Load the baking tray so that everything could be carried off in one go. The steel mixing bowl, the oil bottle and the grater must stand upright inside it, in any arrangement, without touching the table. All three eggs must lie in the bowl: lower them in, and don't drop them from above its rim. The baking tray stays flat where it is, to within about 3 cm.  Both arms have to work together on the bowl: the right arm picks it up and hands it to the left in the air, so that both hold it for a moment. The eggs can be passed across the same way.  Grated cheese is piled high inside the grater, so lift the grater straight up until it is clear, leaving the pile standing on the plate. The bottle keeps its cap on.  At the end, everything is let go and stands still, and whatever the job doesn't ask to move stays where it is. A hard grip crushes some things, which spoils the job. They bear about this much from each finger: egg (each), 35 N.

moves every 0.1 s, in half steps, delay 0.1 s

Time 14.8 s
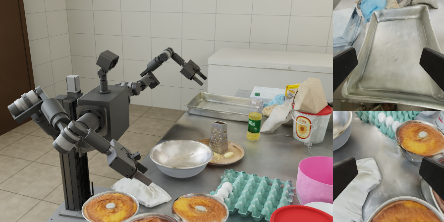C520 R491665520573567514524495403086e387601556 L569657816576562482466515407086e466654854 E500526

B517491504
B517491504
B517491504
B517490504
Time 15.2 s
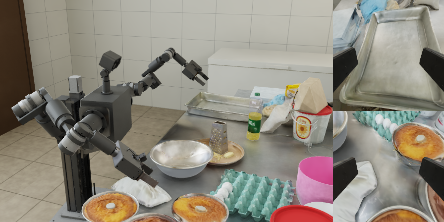C520 R496665518572567515524495403086e392601553 L572657814576562483466515407086e469654851 E500526

B517490504
B517490504
B517491504
B517491504
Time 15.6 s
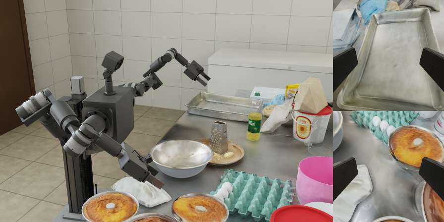C520 R501665515572567515525495403086e397601549 L574657812577562483467515407086e472654848 E500526

B517491504
B517491504
B517491504
B517491504
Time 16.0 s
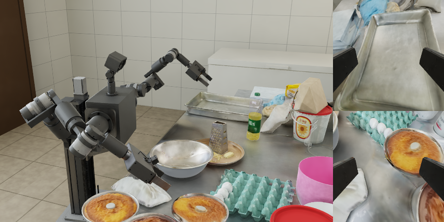C520 R506665513572567516526495404086e402601546 L577657810577562484468515407086e474654846 E500526

B517491504
B513493503
B508495502
B504497501
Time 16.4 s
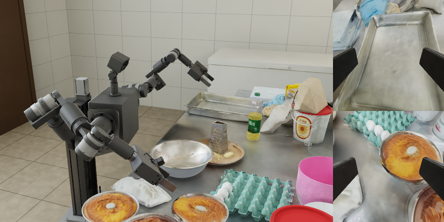C520 R511665511572567516527495404086e406601544 L580657809577562484468515406086e476654844 E500526

hold
hold
hold
E500588
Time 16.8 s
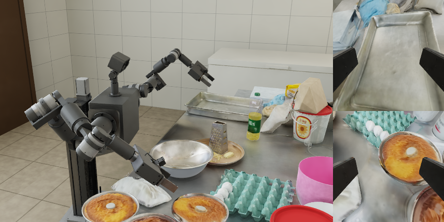C520 R511665511572567516527495404086e407601544 L580657809577562484468515406086e477654844 E500531

E500588
E500543
E500508
hold
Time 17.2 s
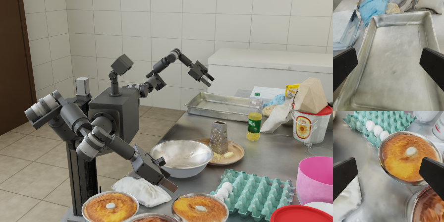C520 R511665511572567516527495404086e407601544 L580657809577562484468515406086e477654844 E500544

hold
R502500498498500502500e507498503
R506496491493498505500e521492504
R514494485484492511500e538488507
R521492480477488517500e557486510
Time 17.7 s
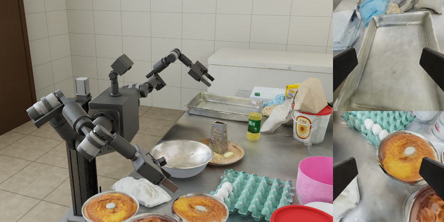C520 R512665509569571514529491405086e412600545 L580657809577562484468515406086e477654844 E500544

R529492478473486519500e574484515
R540494485470482524500e590488516
R553496492466476527500e603496518
R563504501467474529500e611506518
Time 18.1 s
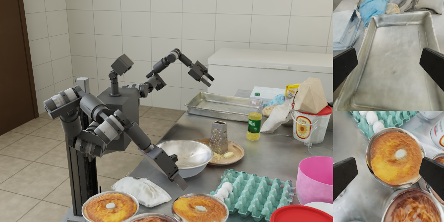C520 R521662505555584505545476414086e430598548 L580657809577562484468515406086e477654844 E500544

R572514515469472528500e615518519
R577524531473470527500e616528521
R577534541475470529500e614540522
R574544547478470526500e610550520
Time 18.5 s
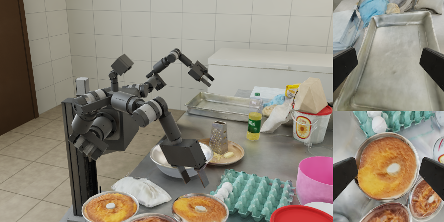C520 R537666511536593495568470433086e453603552 L580657809577562484468515406086e477654844 E500544

R569548552484472523500e596556523
R559556556486476521500e587560521
R548556552489478518500e569554520
R535550546495482515500e557552512
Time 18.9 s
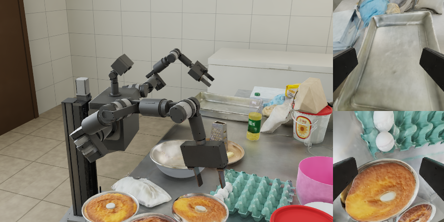C520 R550676523523597491584476451086e471613557 L580657809577562484468515406086e476654844 E500544

R525540534496488511500e539540511
R512524520499494506500e521524506
R506510509e507508503
R502504502
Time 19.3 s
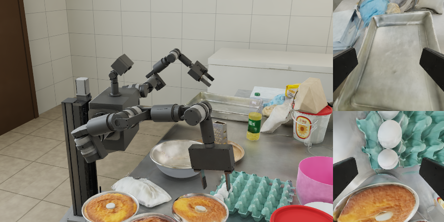C520 R554681528518598491587479456086e478620558 L580657809577562484469515406086e476654844 E500544

R500502500
hold
hold
hold
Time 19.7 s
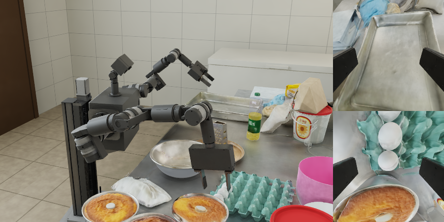C520 R554682528518598491588480456086e478620558 L580657809577562484469515406086e476654844 E500544

hold
R499512496498500500495
R501522492498500500495
R500524490500500500493
R501524492500500500493
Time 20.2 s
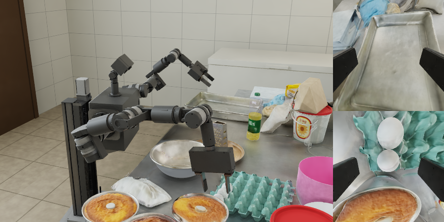C520 R554685527518598491588480456078e478620558 L580657809577562484469515406086e476654844 E500544

R503524493500500500493
R503526495500500500493
R504526497500500500493
R506526499500500500493
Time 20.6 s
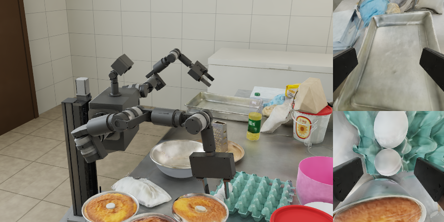C520 R555690525518598490587479456068e478620558 L580657809577562484469515406086e476654844 E500544

R506526497500500500493
R502516498500500500493
R500504500500500500493
R500500500500500500493
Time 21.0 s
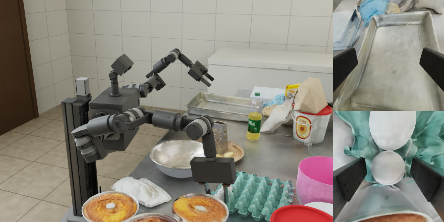C520 R555694525518598490588480456057e478621558 L580657809577562484469515406086e476654844 E500544

R500500500500500500493
R500500500500500500493
R500502500500500500493
R500502500500500500493
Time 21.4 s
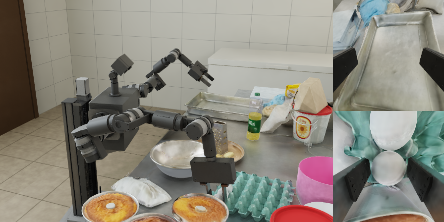C520 R555694525518598490588480456047e478621558 L580657809577562484469515406086e476654844 E500544

R500500500500500500493
R500500500500500500493
R500502500500500500493
R500502500500500500495
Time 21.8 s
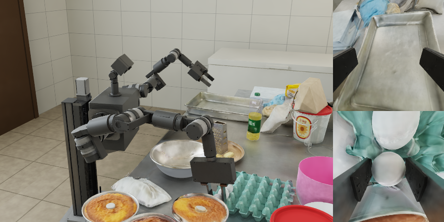C520 R555694525518598490588480456042e478621558 L580657809577562484469515406086e476654844 E500544

R500500500500500500495
R500488500500500500507
R500476500
R500474500
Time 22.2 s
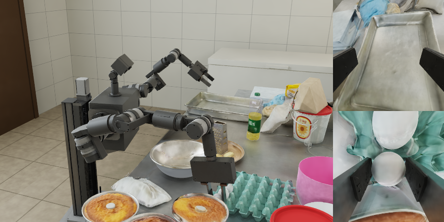C520 R555692525518598490588480456043e479622557 L580657809577562484469515406086e476654844 E500544

R500474500
R500474500
R500476502
R498474502500500498500
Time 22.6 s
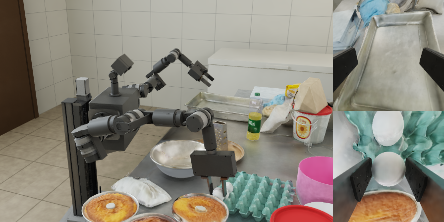C520 R555685525518598490588479457043e478621557 L580657809577562484469515406086e476654844 E500544

R496474501497500494500
R496474501497500494500
R497474505497500494500
R496472503497500492500
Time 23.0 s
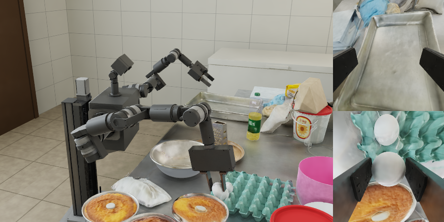C520 R554680525522597489587476457043e476617558 L580657809577562484468515406086e476654844 E500544

R496478503
R498478500497500496500
R498474500497500494500
R496472503497500492500
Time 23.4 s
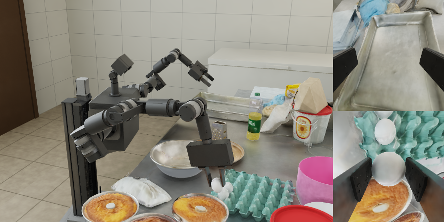C520 R554675526525596487586471457043e472612560 L580657809577562484468515406086e476654844 E500544

R496474503497500492500
R498472502497500494500
R498478500
R498490500
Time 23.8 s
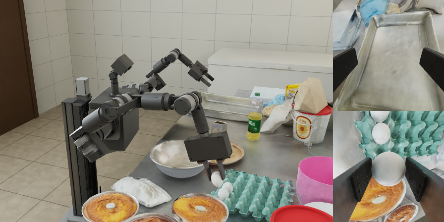C520 R553670526529594485584467458043e468608562 L580657809577562484468515406086e476654844 E500544

hold
hold
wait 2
R500500520502498500500e492490510
R496494576506492501500e483474530
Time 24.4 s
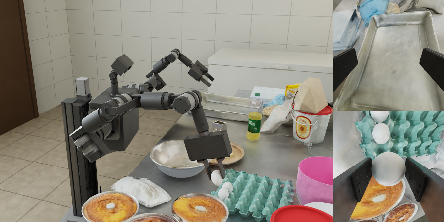C520 R553669527529595485585467458043e467606564 L580657809577562484468515406086e476654844 E500544

R483488641509486504500e473460554
R463490688510480510500e462452572
R440496704509476515500e454454584
R420502696505476517500e446458585
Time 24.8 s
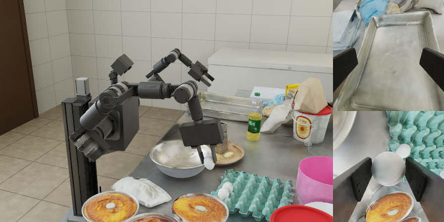C520 R545668564524597496592476468043e460598576 L580657809577562484468515406086e477654844 E500544

R409510667499478516500e445468579
R416516621497484515500e453478564
R445512567496490509500e471488540
R480504524e489496516
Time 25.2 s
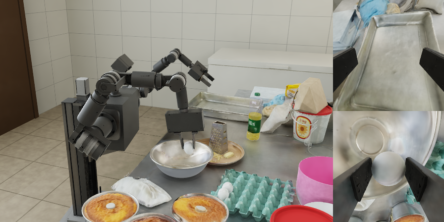C520 R528670592513599497597487480043e451592589 L580657809577562484468515406086e477654844 E500544

R499500504
hold
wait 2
R500514500
R500524500
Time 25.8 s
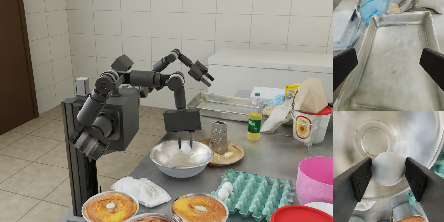C520 R528671592513599497597486480043e450592591 L580657809577562484468515406086e476654844 E500544

R500528500
R500528500
R500528500
R500528500
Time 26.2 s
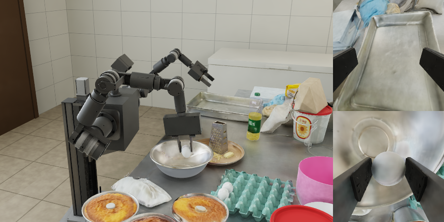C520 R528677592514599497597486480043e450592591 L580657809577562484468515406086e476654844 E500544

R500528500
R500522500
R500522500
R500526500
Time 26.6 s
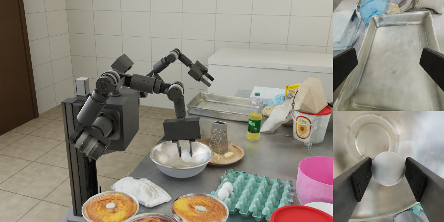C520 R528682592514599497597486480043e451592590 L580657809577562484468515406086e476654844 E500544

R500528500
R500528500500502502500
R500528500
R500528500
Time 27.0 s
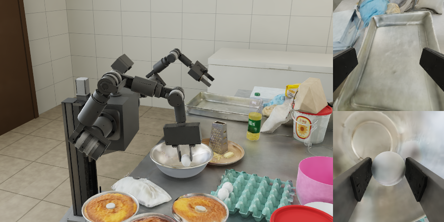C520 R528688592513599497597487480043e453593590 L580657809577562484468515406086e476654844 E500544

R500528500
R500522500
R500514500
R500514500
